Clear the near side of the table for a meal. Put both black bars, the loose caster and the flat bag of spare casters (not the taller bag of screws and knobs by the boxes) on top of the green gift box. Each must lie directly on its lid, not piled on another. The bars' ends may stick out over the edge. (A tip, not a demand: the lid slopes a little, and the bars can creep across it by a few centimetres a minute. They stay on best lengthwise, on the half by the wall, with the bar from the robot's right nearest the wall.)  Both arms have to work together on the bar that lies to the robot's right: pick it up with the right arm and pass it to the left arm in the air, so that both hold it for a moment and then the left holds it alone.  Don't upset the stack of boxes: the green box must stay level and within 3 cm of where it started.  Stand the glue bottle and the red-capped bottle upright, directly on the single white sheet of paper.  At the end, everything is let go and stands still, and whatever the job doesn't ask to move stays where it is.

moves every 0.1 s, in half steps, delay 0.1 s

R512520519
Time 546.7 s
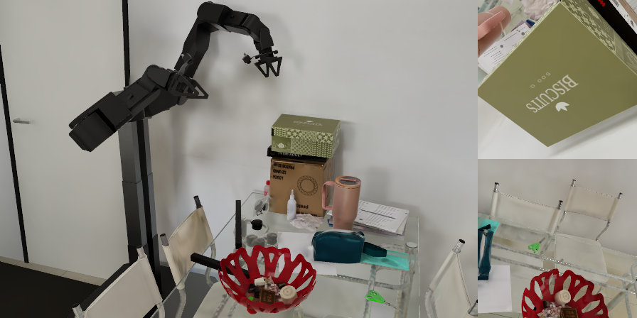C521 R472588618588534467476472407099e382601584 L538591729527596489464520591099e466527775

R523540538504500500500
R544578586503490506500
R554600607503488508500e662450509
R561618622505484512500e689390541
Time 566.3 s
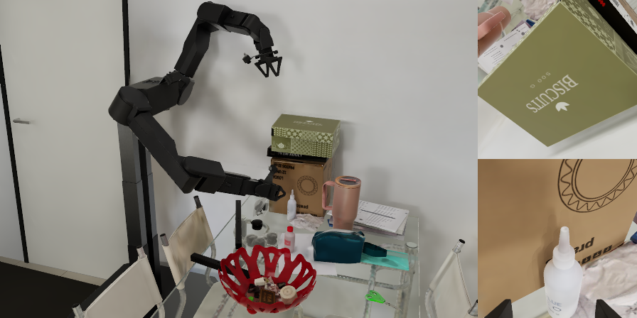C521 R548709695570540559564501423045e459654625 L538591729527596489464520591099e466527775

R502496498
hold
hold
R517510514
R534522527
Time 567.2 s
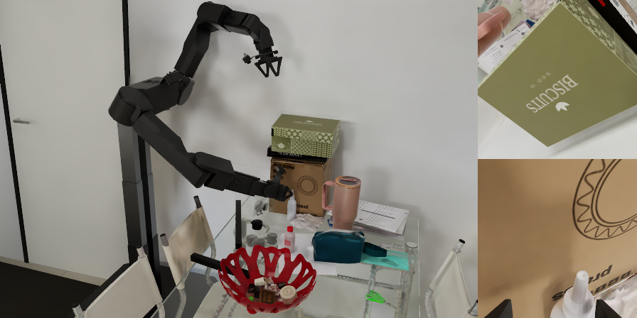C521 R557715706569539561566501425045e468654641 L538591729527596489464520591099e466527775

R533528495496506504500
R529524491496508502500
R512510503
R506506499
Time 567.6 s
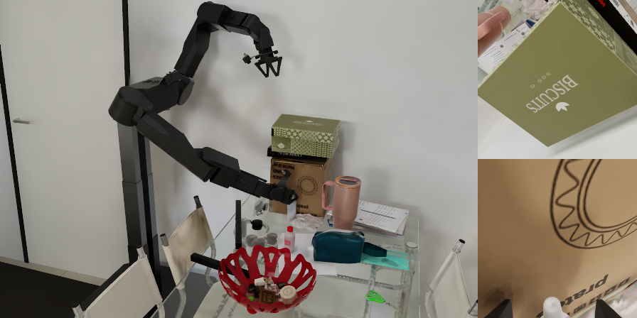C521 R563719706570540559564501423045e473654652 L538591729527596489464520591099e466527775

hold
hold
hold
hold
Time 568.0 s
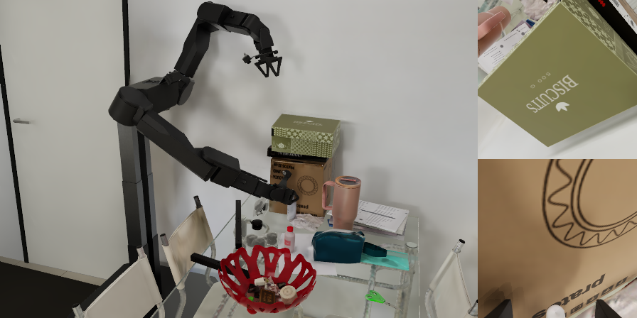C521 R563719706570541558564501423045e473654654 L538591729527596489464520591099e466527775

R500502502500500500465
R500502502500498500465
R500500502500500500479
R500500498498500500492
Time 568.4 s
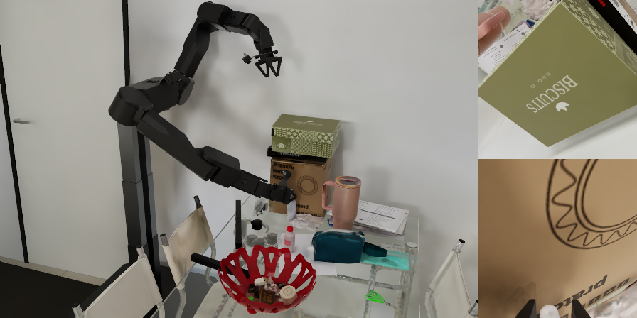C521 R564720707570541559564501423019e473654654 L538591729527596489464520591099e466527775

R498500502500498500492
R498502500500500500492
hold
hold
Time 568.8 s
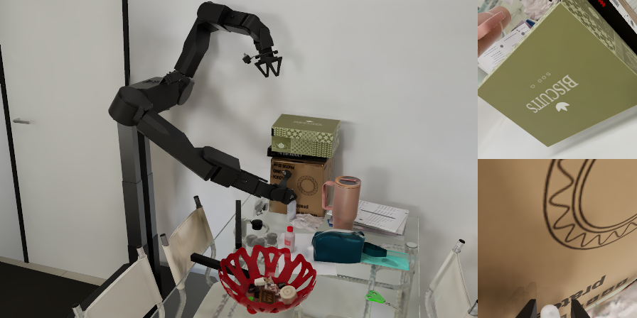C521 R564720706570541559564501423018e473653653 L538591729527596489464520591099e466527775

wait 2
R494472497
R490440495
R486390481
R492350473506500497490
R492356459507502493490
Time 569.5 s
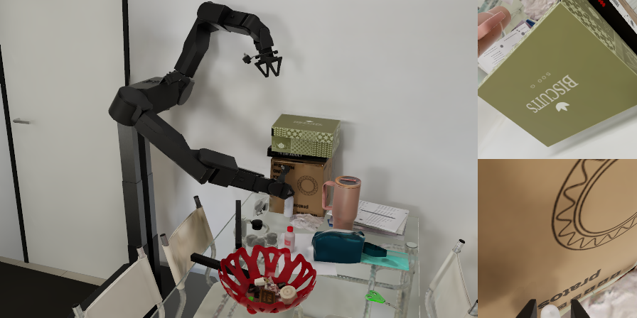C521 R561711703569546556563500422018e470651642 L538591729527596489464520591099e466527775

R485386446507504491490
R476460409506512497490
R480504372504520498490
R481542356502524502490
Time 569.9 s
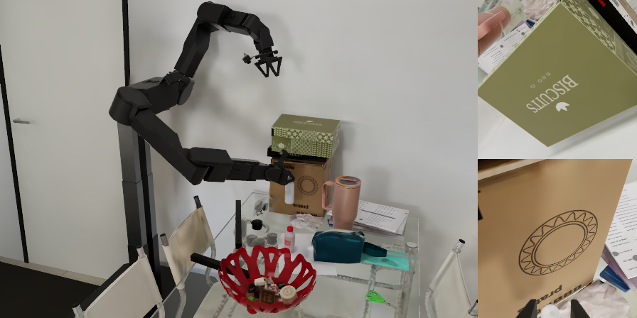C521 R559693690574541553559498419018e463646625 L538591729527596489464520591099e466527775

R479560356502526502490
R486570386502522502490
R492578407502516502490
R500582438500512502490
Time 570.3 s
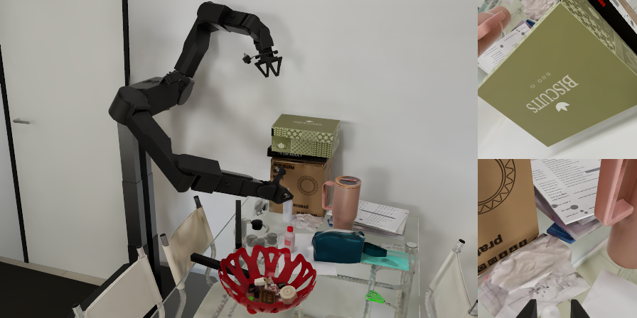C521 R555704668580540544548500412018e455649617 L538591729527596489464520591099e466527775

R504584460498510504490
R505562488
R503542508
R502518502
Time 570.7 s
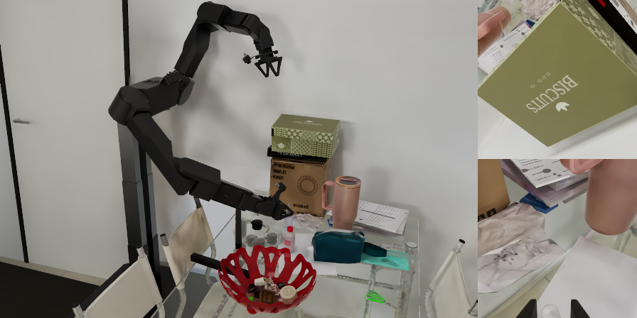C521 R555716661582541540544500410018e455653620 L538591729527596489464520591099e466527775

R503510494
R503506492
R503506494
R503506494
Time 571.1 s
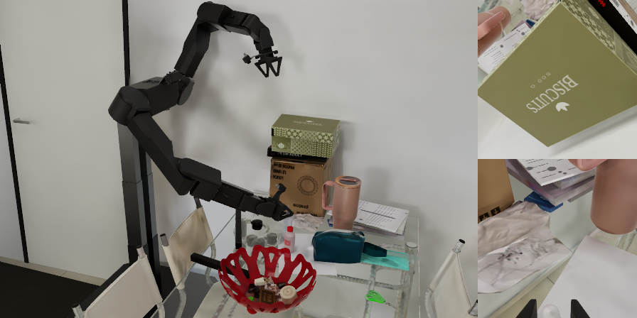C521 R555717661582541540544500410018e456654621 L538591729527596489464520591099e466527775

R500504498
R500502502
R500502504
R502500504
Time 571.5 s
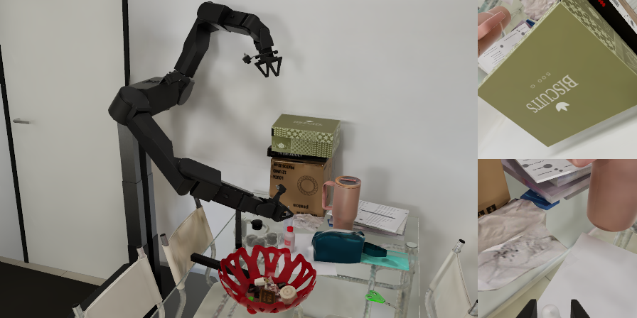C521 R555718661582541540544500410018e456654621 L538591729527596489464520591099e466527775

hold
hold
hold
hold
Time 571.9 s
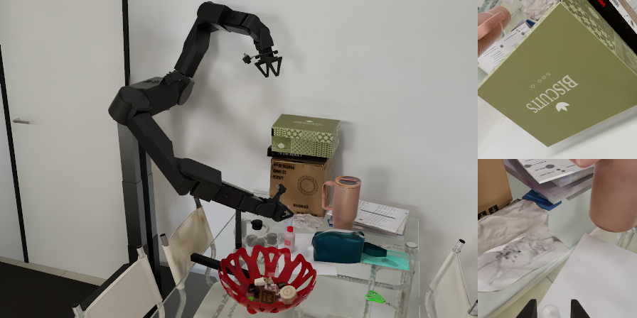C521 R555718661582541540544500410018e456654621 L538591729527596489464520591099e466527775

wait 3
R500500498500500498520
R500500498500500498520
R498502500500500502515
hold
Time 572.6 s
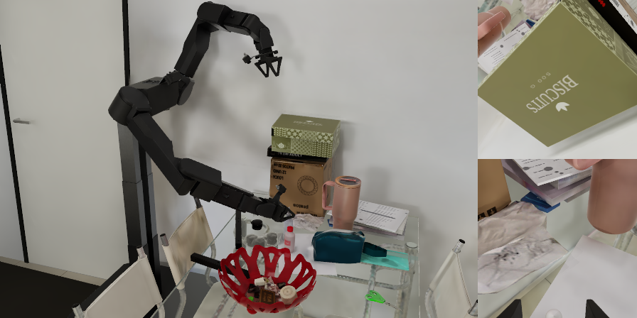C521 R555718661582541540544500410035e456654621 L538591729527596489464520591099e466527775

hold
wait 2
R481480492500500500509
R462460480500500500509
R418438476500488502513
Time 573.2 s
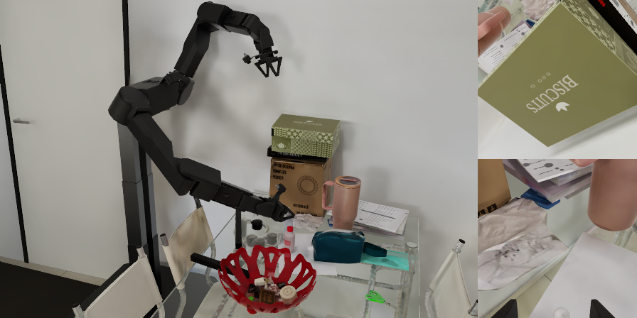C521 R554717661582542540544499410041e453653619 L538591729527596489464520591099e466527775

R390432472497482508508
R370436490493470511505
R364442516493460513500
R379464529486452517500
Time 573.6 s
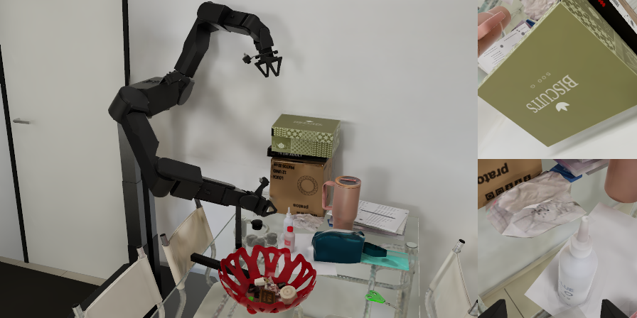C521 R531709656571551548556501417051e439646602 L538591729527596489464520591099e466527775

R397480525482450516500
R426504517479452514500
R440524515474452516500
R459538512473452514505
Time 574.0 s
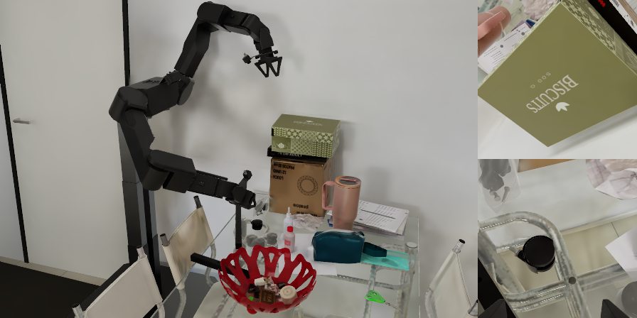C521 R511708662543565563582501443051e436637597 L538591729527596489464520591099e466527775

R476544516473452510505
R488550521471454509505
R490552519469454507500
R499546514474460504500
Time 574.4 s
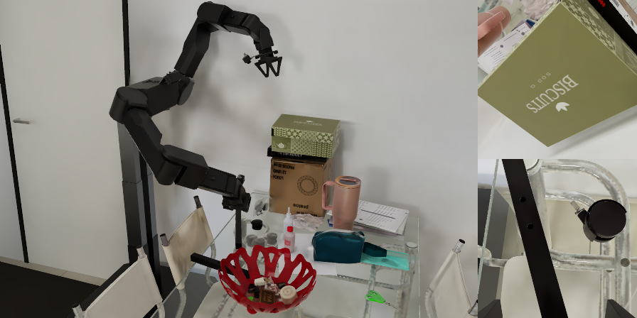C521 R502718667513580559597501477057e446635602 L538591729527596489464520591099e466527775

R503540510478468500500
R506528503484480499500
R504518500490486499500
R507508495492492499500
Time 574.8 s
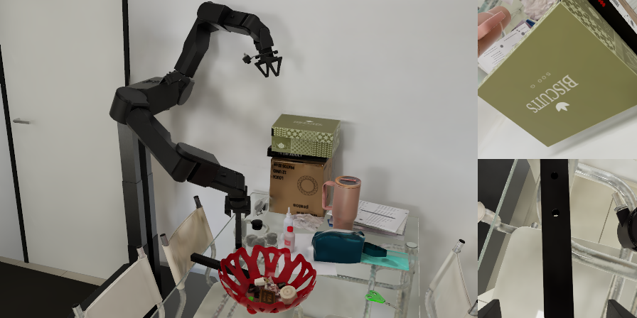C521 R500726670501587550600500498057e456635610 L538591729527596489464520591099e466527775

R511500495
R511494495
R511496495
R509496495
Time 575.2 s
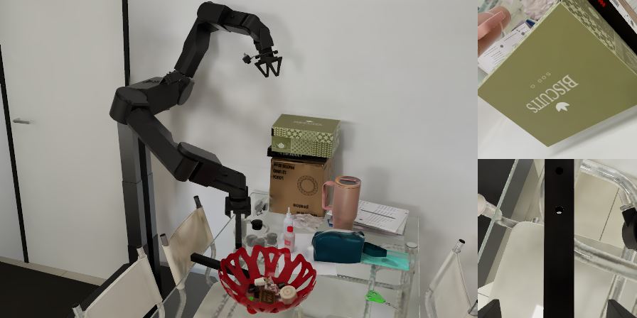C521 R500726670499588548600500501057e457635611 L538591729527596489464520591099e466527775

R509496495
R506496497
hold
hold
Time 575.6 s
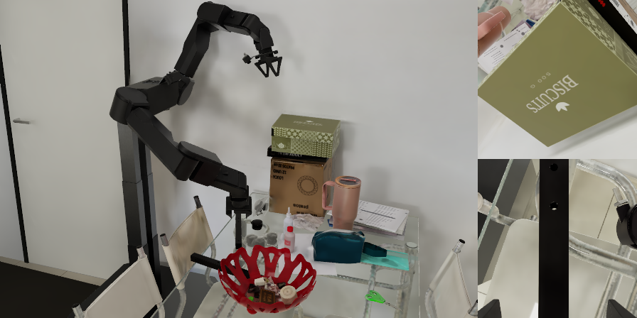C521 R501726669500588547600500500057e457635612 L538591729527596489464520591099e466527775

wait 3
R499522510
R498544522
R493566533
R480584540
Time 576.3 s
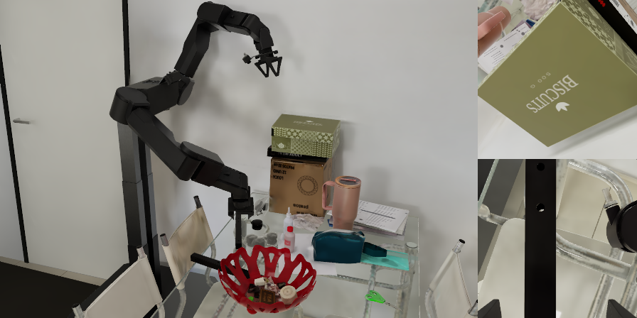C521 R504729671502588547600498500057e459636614 L538591729527596489464520591099e466527775

R477576532
R486556521
R495536510
R497532506
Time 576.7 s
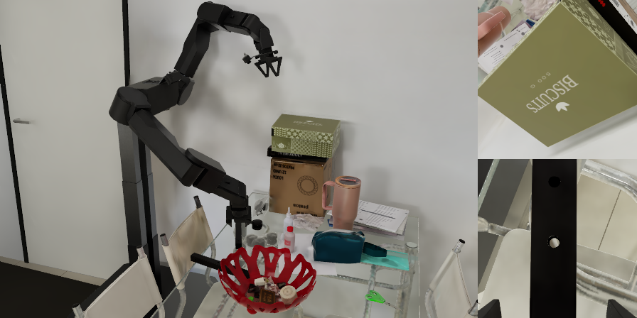C521 R502741677500588547600499501057e461644621 L538591729527596489464520591099e466527775

R491524505
R488518503
R490508501
R492508501
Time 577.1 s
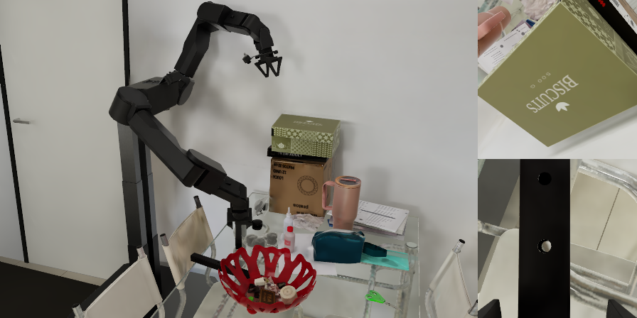C521 R502743678500588547600499500057e462646623 L538591729527596489464520591099e466527775

R492506501502502500460
R492506501502502500460
R490506501500500502460
R494504499500500502476
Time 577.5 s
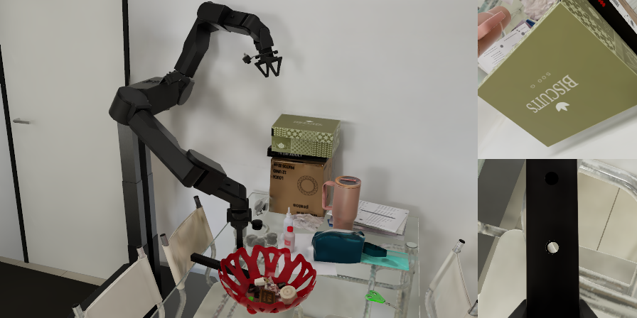C521 R502744678501588547600499500025e462646623 L538591729527596489464520591099e466527775

R496502500502500500476
R496502500500502500476
R496502500
R494502499
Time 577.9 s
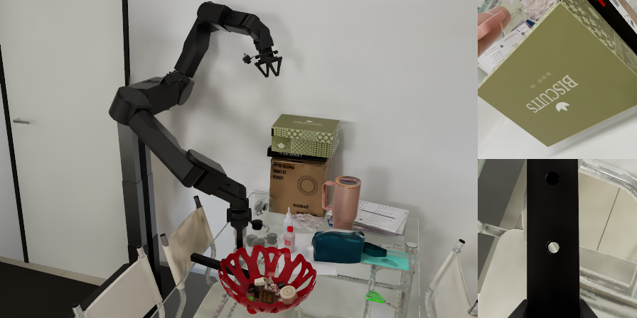C521 R502744678501588547600499500025e462646623 L538591729527596489464520591099e466527775

R496502502
R496504500
R496504500
R496504500
R496502500
R496502500
R496502498 L502500498e500500500
R496504498 L507500495500506496500e500500498
R496502498 L515502491503512490500e501500494
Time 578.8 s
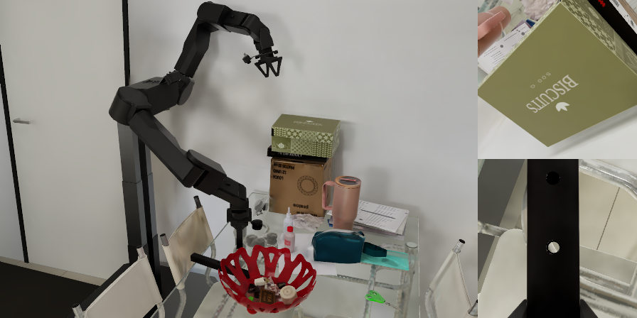C521 R502744678501589546600499500025e462646623 L538591728527596489465521591099e466527775

R496502498 L521504490505516486500e501500492
R496502498 L522510484505520486500e501500488
R496502498 L524512480510526483500e502500482
R496502498 L522516474514532481500e502500476
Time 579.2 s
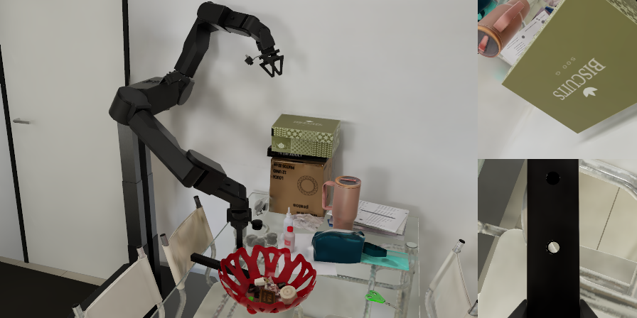C521 R502744678501589546600499500025e462646623 L543590725536592484480524595099e466527774

R496502498 L515522463514538483500e503500472
R496502498 L512528461516542483500e503500470
R496502498 L506532460519546486500e503500470
R496502500 L494536459521550488500e503500468
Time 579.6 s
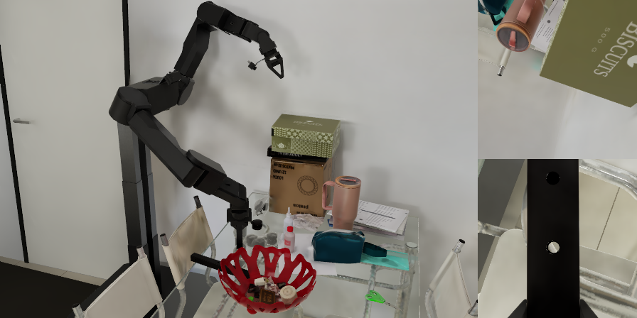C521 R502744678501589546600499500025e462646623 L547591717545587479513517598099e467527771

R496502500 L484544458523554490500e503502468
R496502498 L473552461525556492500e503502468
R496502498 L463560466526556498500e503502468
R496502498 L452566476528556501500e503502466
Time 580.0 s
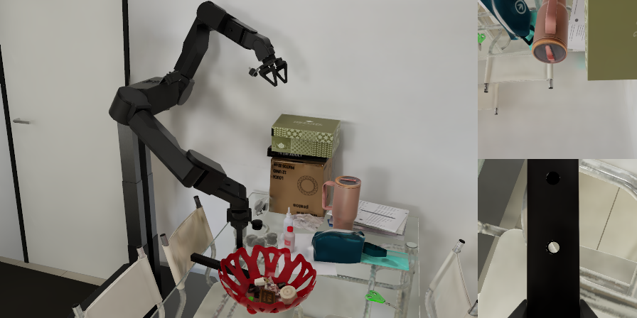C521 R502744678501589546600499500025e462646623 L544597707543586472552502585099e467527766

R496502498 L443570483530558505500e501502468
R496502498 L436574494531556509500e503504468
R496502498 L435574504531554511500e503504470
R496502498 L432572516531550513500e503504470
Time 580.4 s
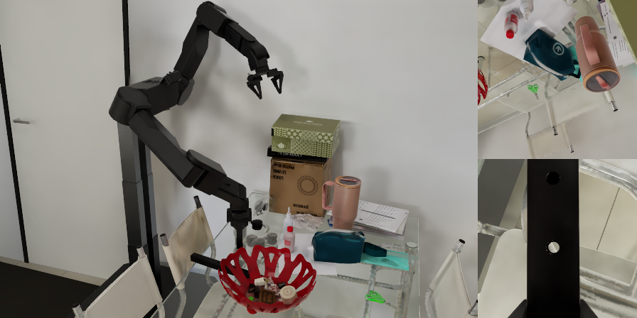C521 R502744678501589546600499500025e462646623 L533608703529592472584490554099e467528761

R496502498 L433566526531546513500e501504472
R496504498 L435560534531544515500e500504474
R496502498 L438554539529538517500e502504476
R496502498 L448548539527532514500e502504476
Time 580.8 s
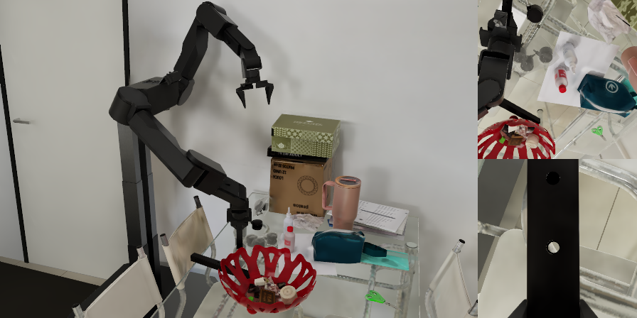C521 R502744678501589546600499500025e462646623 L520619708512598483598491520099e467528757

R496502498 L454540538523528512500e502504478
R496502498 L463532533519522512500e502504482
R496502498 L471524528515516509500e501504484
R496502498 L484518519512510505500e501502488
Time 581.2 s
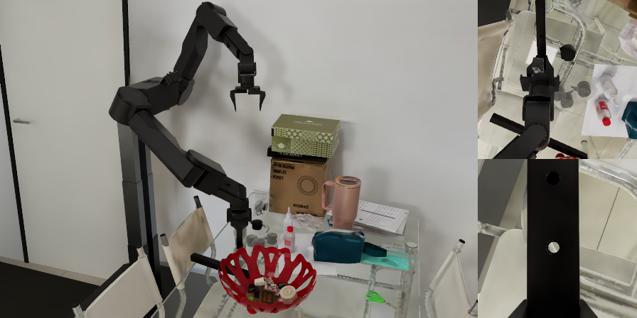C521 R502744678501589546600499500025e462646623 L511625714502600495600498501099e467528755

R496502498 L491512511508504503500e501502490
R496502498 L497508506
R496502498 L497508506
R496502498 L497508506
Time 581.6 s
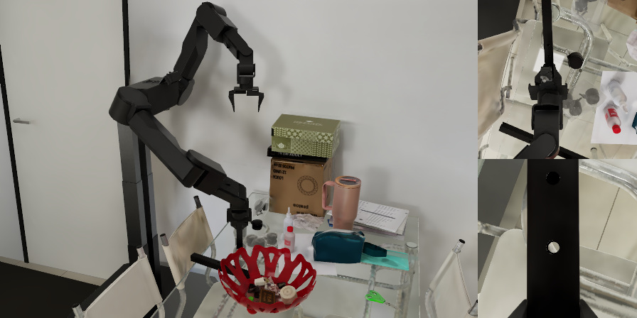C521 R502744678501589546600499500025e462646623 L510626715500600497600500498099e467529754

R496502498 L498506504
R496502498 L500504502
R496504498
R496502498
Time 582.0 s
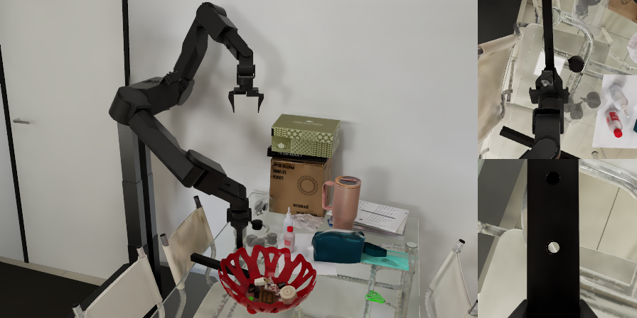C521 R502744678501589546600499500025e462646622 L510626716500600499600500498099e467529754

R496502498
R496502498
R472484497
R448466499
R416432498
R407402508506496499490
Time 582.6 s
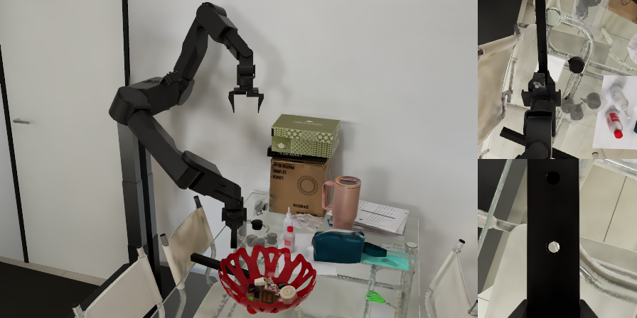C521 R494742676500590543600501498025e457645617 L510627716500600499600500497099e468529754

R442368525510492497490
R485348535511492495490
R549328535507494489490
R568324528505496488490
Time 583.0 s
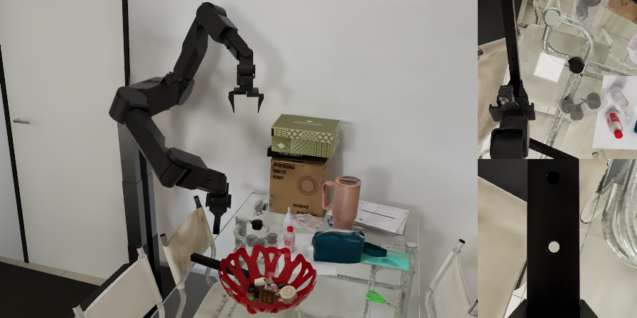C521 R481723678496589546600506498025e449636605 L510627716500600499600500497099e468529754

R567336518501498488490
R558342519501498490490
R556340523503496490490
R560338526503496490490
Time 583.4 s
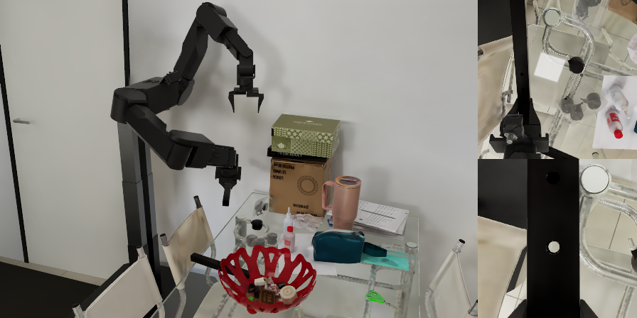C521 R491694681498589546600505496025e452619604 L510627716500600499600500497099e468529754

R562338530501496488490e522408518
R562340528499496488490e522408524
R560344526501498490490
R565344518499500490490
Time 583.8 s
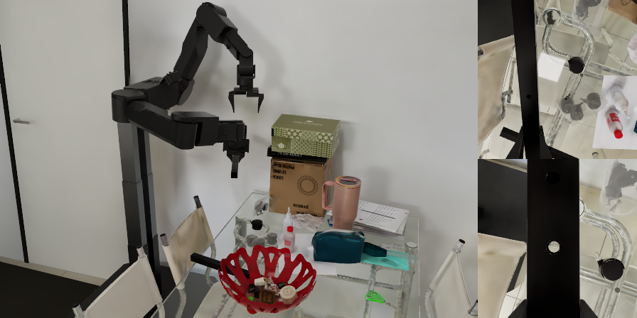C521 R499666685497588547600505497025e455603606 L510627716500600499600500497099e468529754

R557350515499500490490
R545360510499502490490
R530376507501502490490
R522384504501500490490
